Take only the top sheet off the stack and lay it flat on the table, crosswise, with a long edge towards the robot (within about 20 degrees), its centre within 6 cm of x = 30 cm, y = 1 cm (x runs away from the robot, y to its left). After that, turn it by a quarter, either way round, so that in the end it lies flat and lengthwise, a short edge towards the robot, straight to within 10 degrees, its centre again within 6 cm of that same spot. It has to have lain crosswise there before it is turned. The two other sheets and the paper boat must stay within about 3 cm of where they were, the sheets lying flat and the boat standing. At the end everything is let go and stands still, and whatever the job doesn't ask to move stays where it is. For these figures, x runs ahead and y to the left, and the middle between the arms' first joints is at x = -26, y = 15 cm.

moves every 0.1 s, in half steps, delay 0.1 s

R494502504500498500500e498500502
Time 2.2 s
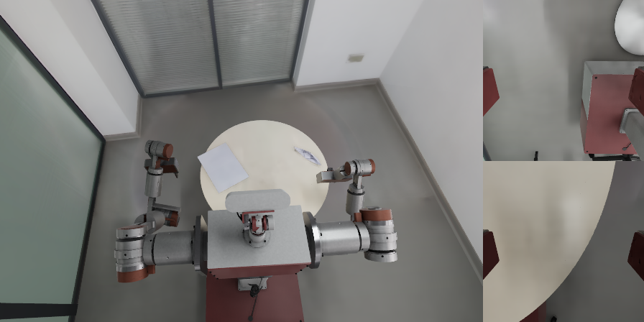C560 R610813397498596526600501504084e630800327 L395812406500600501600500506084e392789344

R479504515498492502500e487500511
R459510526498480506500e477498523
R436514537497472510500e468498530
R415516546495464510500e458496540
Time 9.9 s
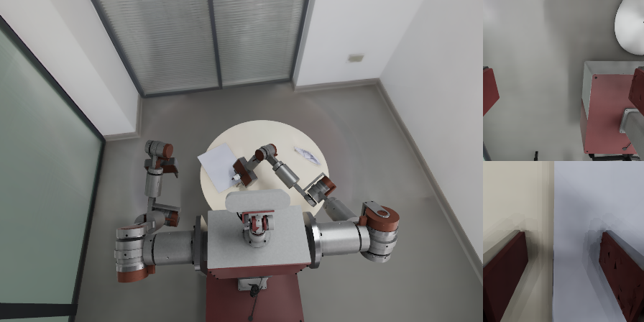C560 R487842411455589492450482585046e580782361 L395812406500600501600500506084e392789344

R500500500
R500500500
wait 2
R500496500500500500488
R500492500500500500488
R500496500500502500462
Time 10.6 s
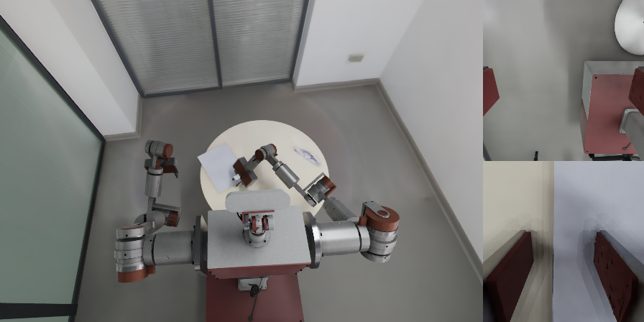C560 R487841411455589492450482585037e580782361 L395812406500600501600500506084e392789344

R500500500500502500464
R500500500500500500485
R500500500500500500493
R502500500500500500493
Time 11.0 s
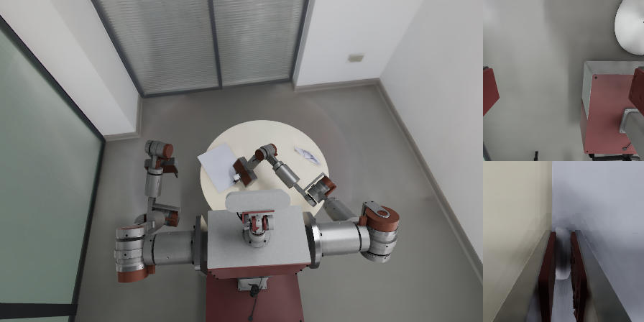C560 R486841411455589493451482585008e580782361 L395812406500600501600500506084e392789344

R500500500500500500493
R500488500494500498493
R500476500490500495493
R500476500483500489493
R500480498475500485493
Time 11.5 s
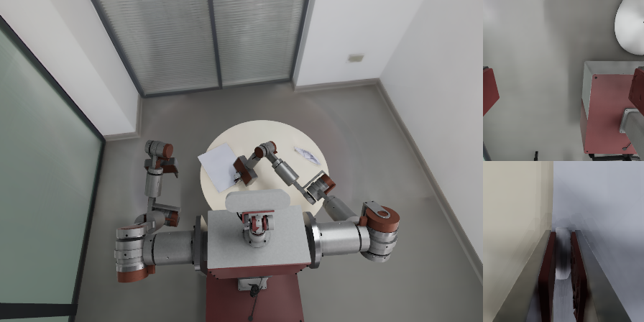C560 R488839411459590488450489586008e578779364 L395812406500600501600500506084e392789344

R498486500484500493493
R496494502
hold
hold
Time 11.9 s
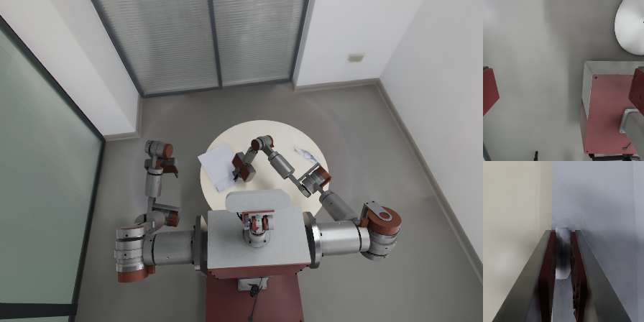C560 R487836412462590480451499587008e572772368 L395812406500600501600500506084e392789344

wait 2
R506498504500514498493
R513498511502530498493
R517500513502534500493
R517502513500534500493
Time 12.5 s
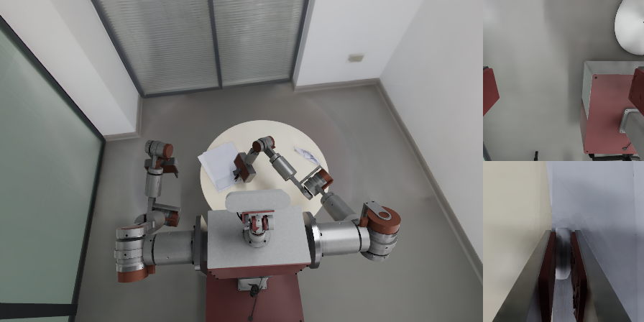C560 R489836412461591485463499593008e575775366 L395812406500600501600500506084e392789344

R517502513500534500493
R517502513500534500493
R517502511500534500493
R517502511500534500493
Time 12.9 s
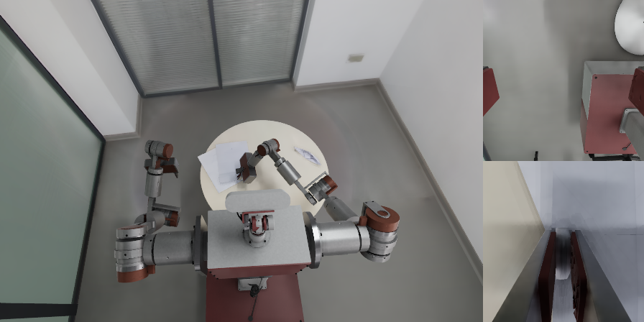C560 R492836415458591496490500599008e581781362 L395812406500600501600500506084e392789344

R517502513500534500493
R515500513500534500493
R515502513500534500493
R517502513502534500493
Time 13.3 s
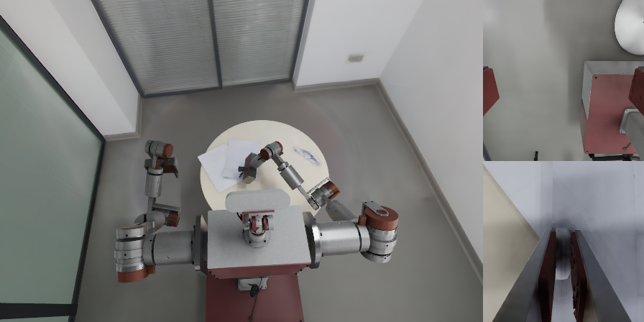C560 R496836418459591507517500599008e584786358 L395812406500600501600500506084e392789344

R517500513502534500493e517514487
R515502513500534500493e513510491
R517502513500532500493
R515500511500532500493
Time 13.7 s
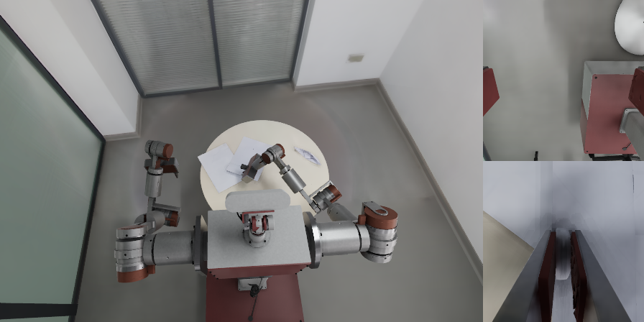C560 R499836421462591518543500590008e586789354 L395812406500600501600500506084e392789344

R515502511500534500493
R515500511500534500493
R515500511500534500493
R515500511500534500493
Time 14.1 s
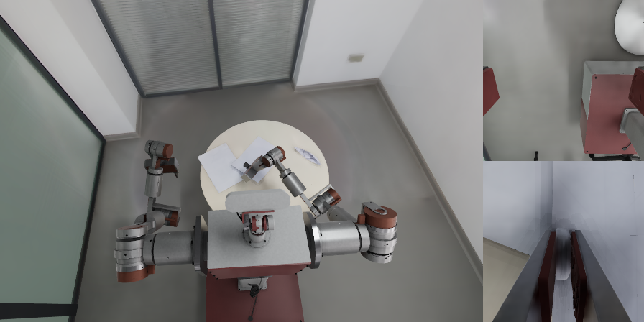C560 R503836424468591528565500576008e585791351 L395812406500600501600500506084e392789344

R508500504500518500493
R506502504500516500493e502500502
R512504509500526500493e500500502
R510504507502520498493
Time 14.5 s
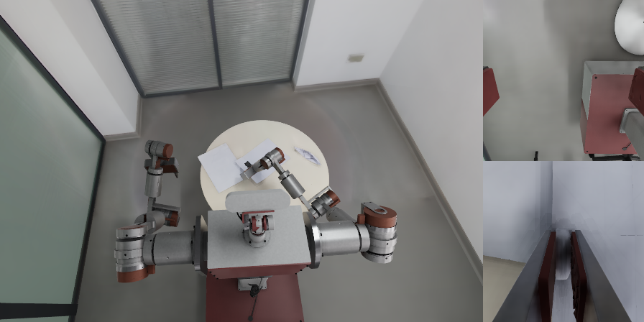C560 R505836426473591533579501562008e584792349 L395812406500600501600500506084e392789344

R508504504500518498493
R508504504500520500493
R508506504500518500493
R506504502500514500493e504498506
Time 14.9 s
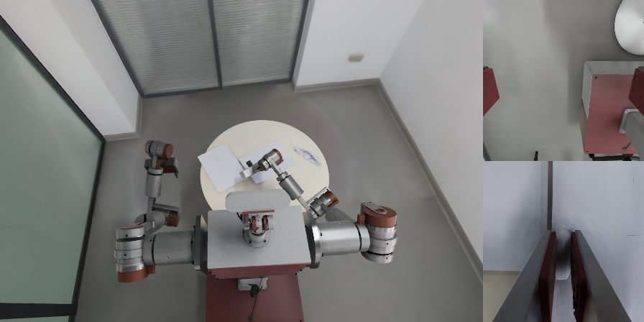C560 R507837427479590537587499550008e583792348 L395812406500600501600500506084e392789344

R504502502500512500493e506498508
R504504504500512500493
R506504504500512500493
R506506502500510500493
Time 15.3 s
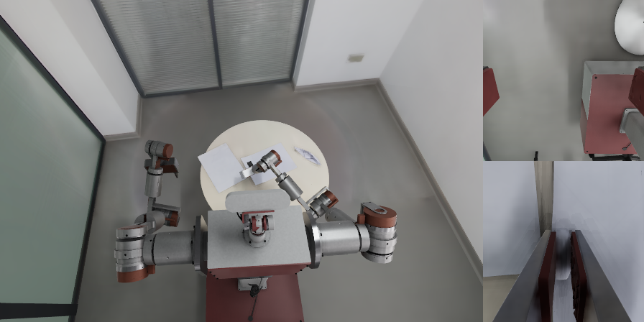C560 R508838427483591539591500541008e582792348 L395812406500600501600500506084e392789344

R504504502500510500493
R504504502500508500493
R502504502500506500493e507496510
R502502502500506500493e509496513
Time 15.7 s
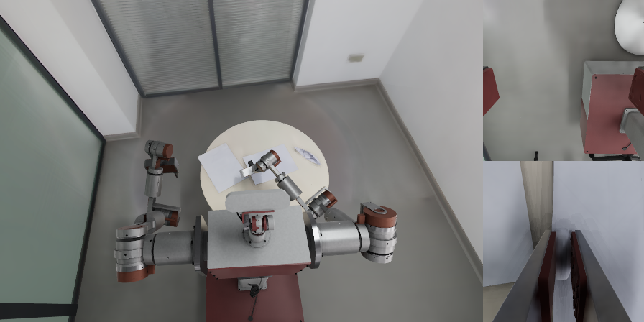C560 R509839428485591540594500534008e581792348 L395812406500600501600500506084e392789344

R502502500500506500493
R504504502500508500493
R504504502500508500493
R504502500500508500493
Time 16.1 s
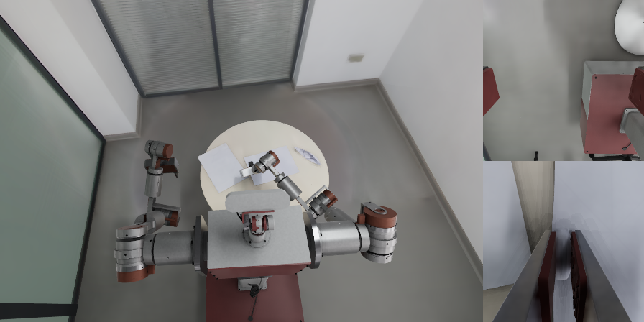C560 R510840428488591541596500529008e582791349 L395812406500600501600500506084e392789344

R502504500500508500493
R502504502500508500493e505494512
R504502502500508500493e509494515
R502502502500506500493
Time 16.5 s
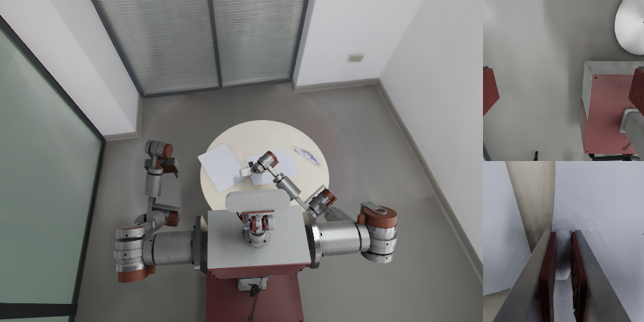C560 R510841428490591541597501523008e581791349 L395812406500600501600500506084e392789344

hold
hold
hold
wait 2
R500500500500502500514
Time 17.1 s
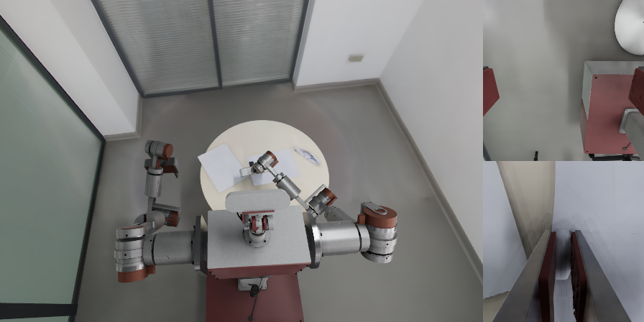C560 R510841428491591541598501521008e582791350 L395812406500600501600500506084e392789344

R500500500500502500513
hold
hold
hold
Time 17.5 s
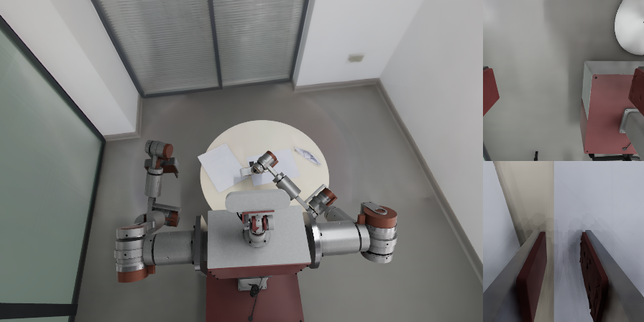C560 R511841428491591541598500520021e582791350 L395812406500600501600500506084e392789344

hold
R502490500
R500480500
R500488500
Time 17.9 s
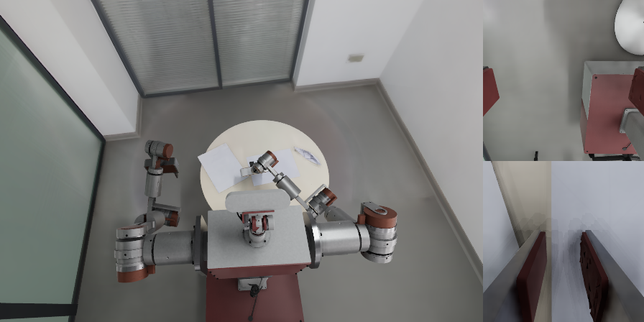C560 R511840428492591541598500520021e582791350 L395812406500600501600500506084e392789344

hold
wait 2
R500506502
R500514500
R500516498502498498500
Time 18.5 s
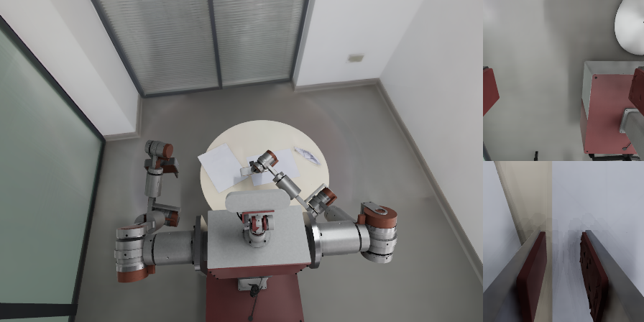C560 R511840428492591541598500520021e582790350 L395812406500600501600500506084e392789344

R500514500
R500510500
R500504500500502500479e508498508
R500500500500500500479e507496510
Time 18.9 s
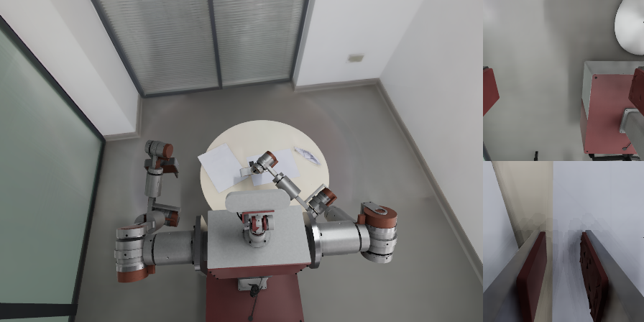C560 R511842428492590542598500520014e582791350 L395812406500600501600500506084e392789344

R502500500500498500493
R502500502500500500493
R500500500500500500493
R498476500
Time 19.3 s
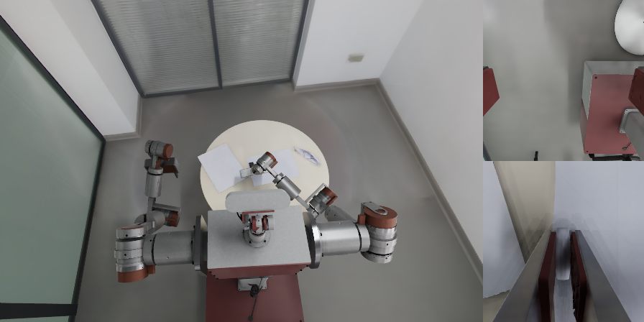C560 R511842428492591541598499521008e583790351 L395812406500600501600500506084e392789344

R500452500
R500468502
R500494502
hold
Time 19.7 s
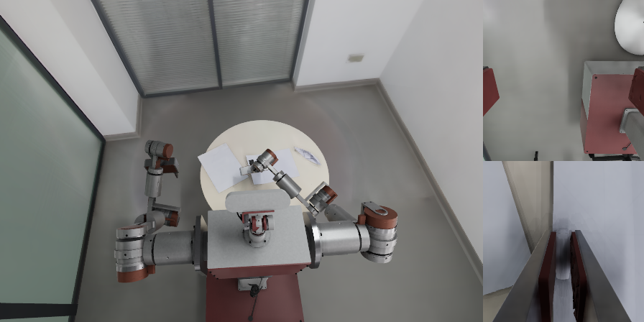C560 R511836428492590542598499521008e582789352 L395812406500600501600500506084e392789344

hold
hold
R509500490500490500493
R517502481498480500493
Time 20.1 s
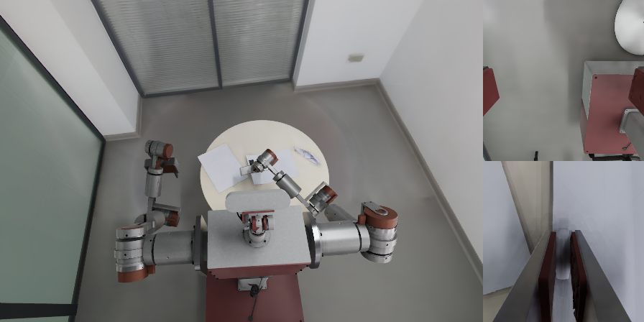C560 R511836428491590542597499523008e583790352 L395812406500600501600500506084e392789344

R521504481498480502493
R513504489500490502493
R513502489500488500493
R517500483500480500493
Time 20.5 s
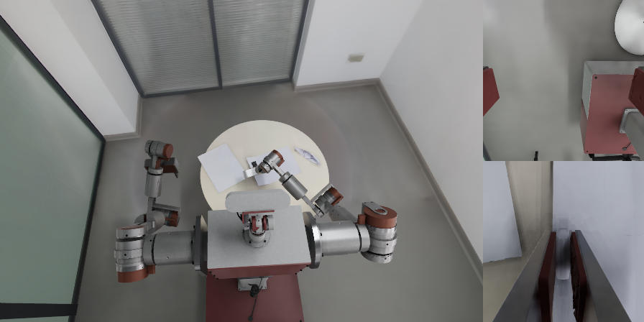C560 R514836425485591540594500535008e590792351 L395812406500600501600500506084e392789344

R519500479500480500493
R513502487500488500493
R513502489500488500493
R517500481500482500493
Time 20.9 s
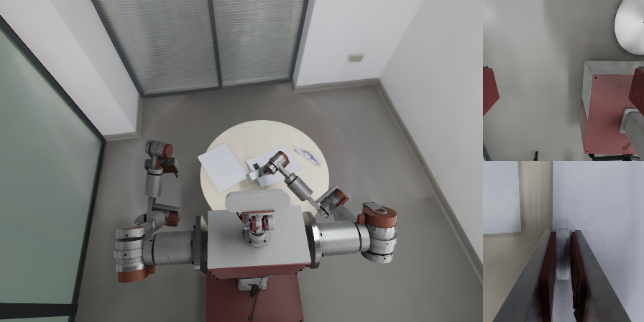C560 R517836421480591538589500546008e596794350 L395812406500600501600500506084e392789344

R519500479500482500493
R513502487500488500493
R515502487500488500493
R517500481500482500493
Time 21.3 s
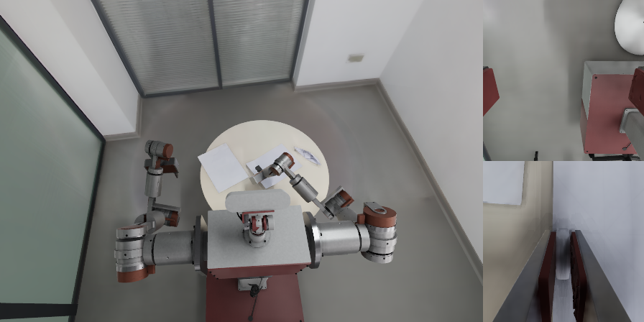C560 R520836418476590535582500557008e603795349 L395812406500600501600500506084e392789344

R519500481500480500493
R517502487500486500493
R517502487500488500493
R519500483500482500493
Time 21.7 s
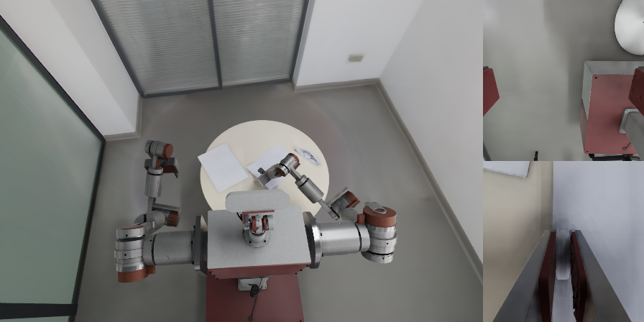C560 R523836414472590532574500567008e609795348 L395812406500600501600500506084e392789344

R523500481498482500493
R519500485498486500493
R517502487500486500493
R521502485500482500493
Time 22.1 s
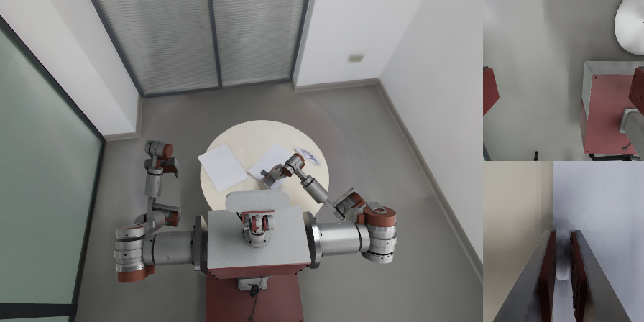C560 R527836410468591528565500576008e616795348 L395812406500600501600500506084e392789344

R525500483500480500493
R517500489500486500493
R517500491500486500493
R521500487500480500493
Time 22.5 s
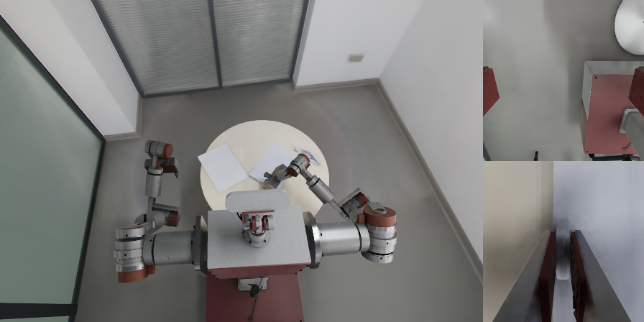C560 R531836407464591523554500584008e622795347 L395812406500600501600500506084e392789344

R523502487500482500493
R514500493500490500493
R512502495500488500493
R514502493500482500493
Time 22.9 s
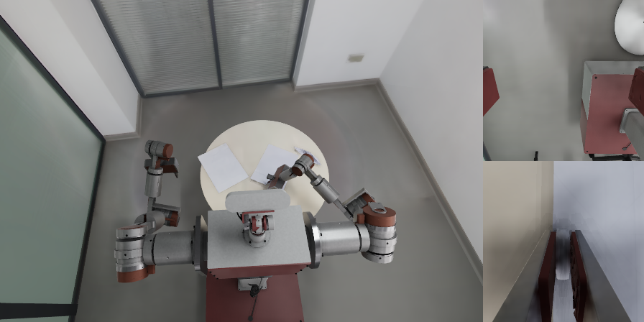C560 R535836404462591518544500590008e627794347 L395812406500600501600500506084e392789344

R516502493500482500493
R512502495500486500493
R512504495500488500493
R510506495500486500493
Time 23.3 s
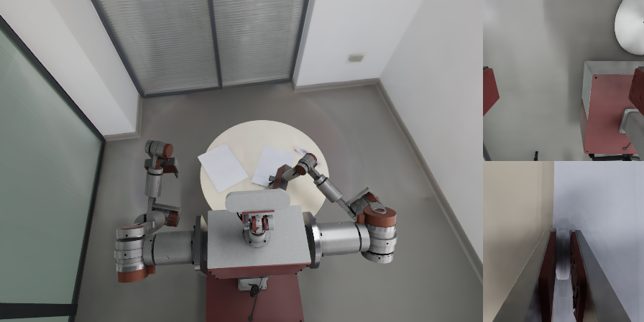C560 R537837402459590513532500595008e631793347 L395812406500600501600500506084e392789344

R508506496500486500493
R508506498500488500493
R508506498500490500493
R504502498500494500493
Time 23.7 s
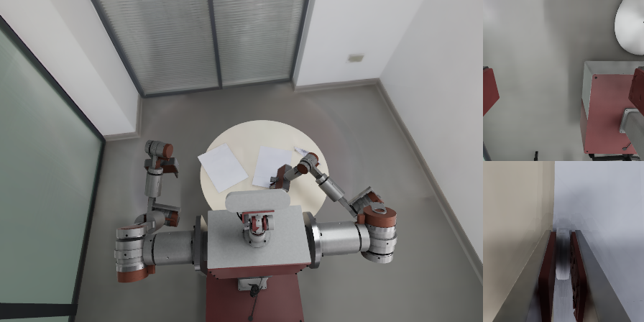C560 R539838402458590509522500598008e634792348 L395812406500600501600500506084e392789344

R504502498500494500493
R506504498500490500493
R506506498498490500493
R504504500500492500493
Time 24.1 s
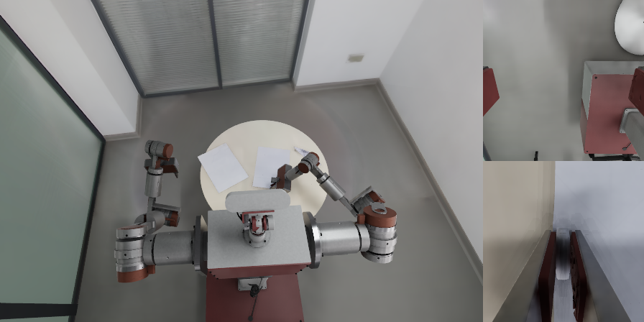C560 R540839401458590507515500599008e635791348 L395812406500600501600500506084e392789344

R504502500500492500493
R504504498500492500493
R502504498500494500493
R502502500500494500493
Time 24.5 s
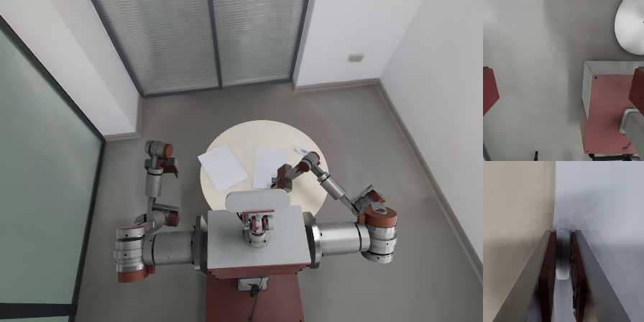C560 R541840401457590504509500600008e635790349 L395812406500600501600500506084e392789344

R504502500500492500493
R504504498500490500493
R504504498500490500493
R504504500500490500493
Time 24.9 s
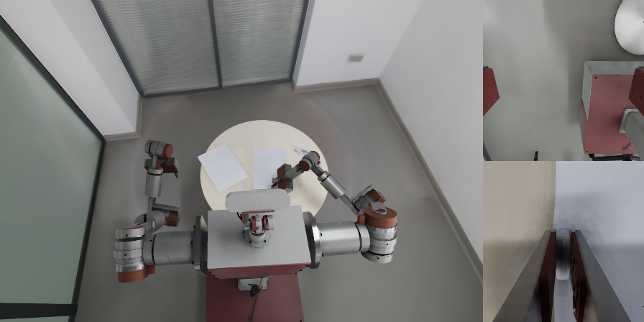C560 R541840401457590501502500600008e636790350 L395812406500600501600500506084e392789344

R502504500500490500493
R502504500500490500493
R502502500500492500493
hold
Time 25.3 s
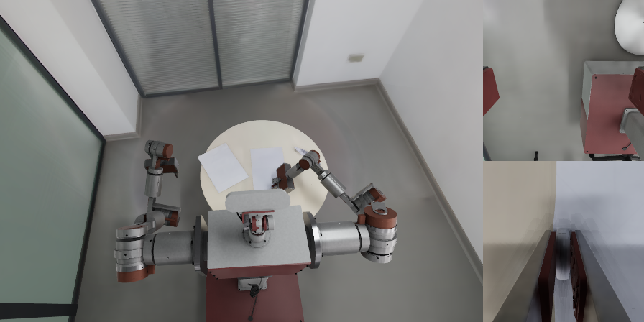C560 R542841401457590499495499600008e636789351 L395812406500600501600500506084e392789344

hold
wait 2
R500500498500500500514
R500500500500500500513
hold
